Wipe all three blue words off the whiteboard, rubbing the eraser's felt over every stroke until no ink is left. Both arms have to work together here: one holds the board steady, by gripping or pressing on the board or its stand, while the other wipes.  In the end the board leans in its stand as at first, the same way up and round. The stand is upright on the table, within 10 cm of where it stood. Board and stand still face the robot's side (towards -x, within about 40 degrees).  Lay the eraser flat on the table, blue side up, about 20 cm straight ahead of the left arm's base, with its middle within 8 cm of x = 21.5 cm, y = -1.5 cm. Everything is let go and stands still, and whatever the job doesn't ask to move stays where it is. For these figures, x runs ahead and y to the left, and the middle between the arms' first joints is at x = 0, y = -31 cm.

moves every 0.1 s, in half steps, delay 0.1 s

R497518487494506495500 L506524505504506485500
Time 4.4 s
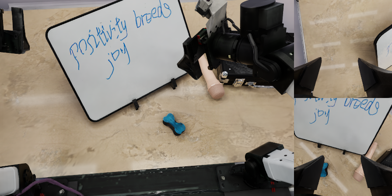C560 R529621354437548561569497573088 L413618357500571570600507493088

R494536472488510493500 L511548512507510469500
R492552460483514489500 L521568512511516458493
R494560454479520488500 L526562516518520450493
R501556457480524486500 L537544518526524446490
R503554461482528488500 L544532518530526444495
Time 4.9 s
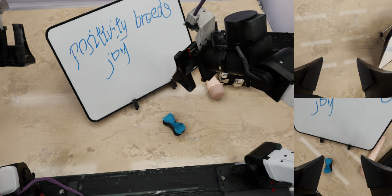C560 R525630346442558558570499571088 L414634356517571568598486490080

R506556461482530488500 L551526511531528443493
R505558463482530488500 L556522502531530443500
R505562463480530486495 L562518491530532444493
R505566465480530486495 L565516484527534445500
R507574467479530485490 L572512471527536445493
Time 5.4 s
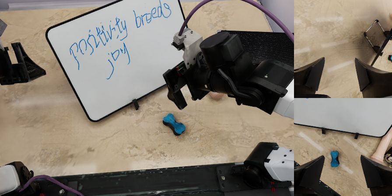C560 R524640338454568556577500563084 L422645353545555570587457477070

R507576467479530485494 L574512463524536445500
R506572471483530486487 L578506452525536448493
R505566475486526489491 L572496453522534454495
R507554482489524491493 L561488457522532461500
R506542489492520494490 L550482464519528467495
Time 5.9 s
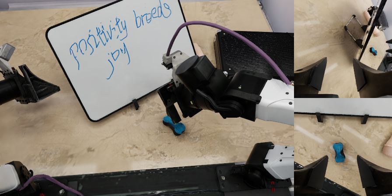C560 R524654331467579551584500555069 L434652344568534565568437462062

R502528494495518496491 L542482467517524473500
R498524496498514496493 L535484469513520477500
R498520496500512497500 L530484473511518480500
R498516499501510498500 L526484475508516484500
R499514502501510498500 L525488476507516485500
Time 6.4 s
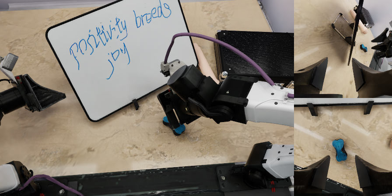C560 R525659328473583549587499550060 L439652340576523561557433453058

R497512503503508500500 L525490476507514485500
R497512503503508500500 L523492475506514487500
R496510502503508500500 L523492475506514487500
R496506505503506500500 L518490481506512489500
R496504505503506500500 L515490484505512491500
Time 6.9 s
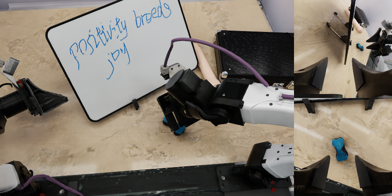C560 R525662327475584548588499548060 L441652337579518559553431451058

R496500507504506501500 L513490487504510493500
R496498507504506501500 L512490489504510493500
R496498507504504501500 L510492488502510494500
R498498506 L510494488502510494500
R498498506 L510496488501508496500
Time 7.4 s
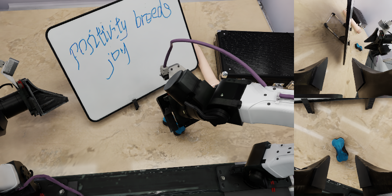C560 R524662328475584549588499547060 L442651337580516557550430449058

R499498504 L508498491500506497500
L504500495
hold
hold
hold
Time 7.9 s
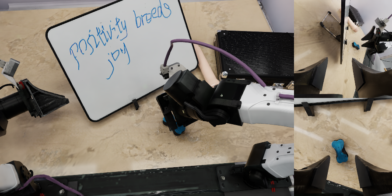C560 R524662328475583551589498546060 L443651336582514555547429447058

hold
hold
hold
hold
L497498503
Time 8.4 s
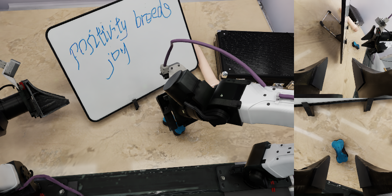C560 R524662328475583551589498546060 L443651335582514555547429448058

R497510497500488500500 L509500508502502501494
R493516496500474500500 L520500514502506501494
R488524496500462500494 L529500518502510501490
R480524496499454502494 L527500524502508501494
R479524501499462504495 L521498528503504503490
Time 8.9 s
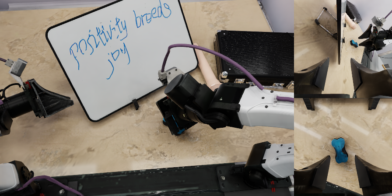C560 R524666327471583547583497556055 L448652335587514548542428445047

R481526505501470506500 L515494533506502502494
R483524505501478506500 L510490532506500502495
R486516504501484506500 L504488529506498502500
R485510506501490506500 L503488528506498502494
R486508507501494506500 L504490527505498504494
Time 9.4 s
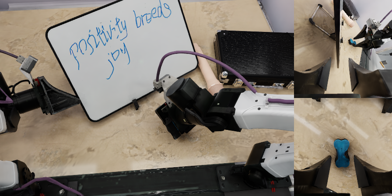C560 R523671327466584543576497565054 L451652337589514543539428443040

R491512505501496506500 L507494526
R493516505 L508494525503498503500
R495514503 L507496523
R492506506499496504494 L501494521503496503494
R491500505499496504494 L498492522503494503494
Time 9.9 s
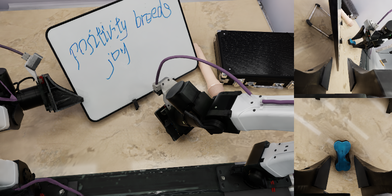C560 R523674327465583543575497566053 L454653338590514541538428442035

R491496505499496504487 L494490521506494502487
R493494505499496504487 L495492519503494503487
R493494505500498503487 L493494518503494503487
R493494505500498503487 L495494516503494503488
R493494505500498503487 L496494515502496501490
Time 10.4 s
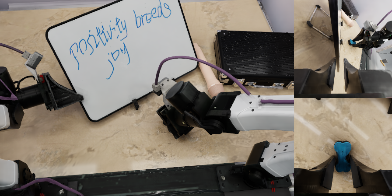C560 R522674327465583543575498566032 L453652339590514542539429441014

R493494505500498503487 L497496510502496501491
R495494503500498503487 L498498506502498501494
R495496503500500503494 L499498504502500501495
R495496503502500501494 L499498502500500500495
R496496502502500501494 L499498502500500500495
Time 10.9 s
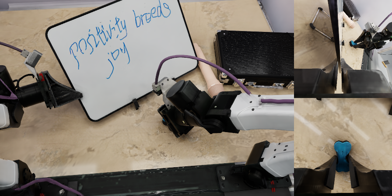C560 R522674327463583542574499567028 L453652341589515543540430441006

R497496503502500501504 L500498500500500500504
R497496503
R497496503
R499496502
R499496502
R499496502
R499496502
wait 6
R499458504503502503500
R501420506508502506500
R502392538517506511500
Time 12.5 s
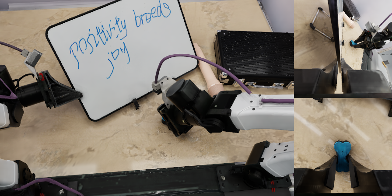C560 R520669328461581544574500567028 L453652341589515543540430441006

R513394563523508513500
R526422591524510509500
R530444605524510509500
R517444612525504513500
R499430621530500520500
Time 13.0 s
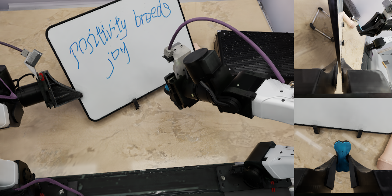C560 R524651346458568561581498559028 L453652341589515543540430441006

R489422628535498523500
R483418631537498525500
R483416631538498526500
R482412633538498529500
R482408635538498529500
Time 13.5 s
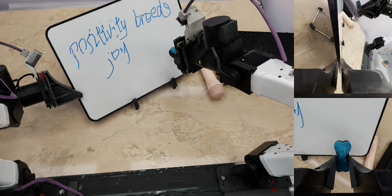C560 R526637371455549575585497553028 L453652341589515543540430441006

R482406635540498530500
R484406634541498529500
R485406632541498529500
R485430591529496521500
R484452551521496515500
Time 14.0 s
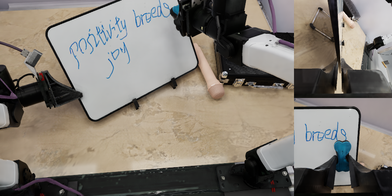C560 R526623396453525585587498549028 L453652341589515543540430441006

R483474515511494509500
R483488505505494507500
R486496501503494505500
R486496501503494505500
R487498503502496504500
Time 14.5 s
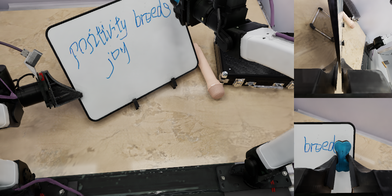C560 R525619398451519585587498550028 L453652341589515543540430441006

R492504501
R494508501
R497506500
hold
hold
